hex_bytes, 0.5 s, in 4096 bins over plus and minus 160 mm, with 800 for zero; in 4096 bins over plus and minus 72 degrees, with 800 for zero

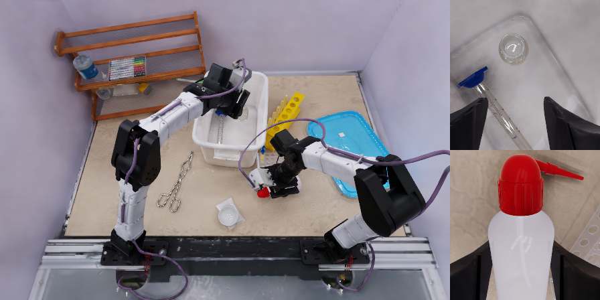R 163 867 350, -32 94 -11, -33 0 94, 55. L 12 762 610, 45 70 55, 78 -2 -62, 59. Camera 898, -2 87 50, 100 2 0

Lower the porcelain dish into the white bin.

9BD7903057D38348B3D5856A99618D8B27AB6AF52F
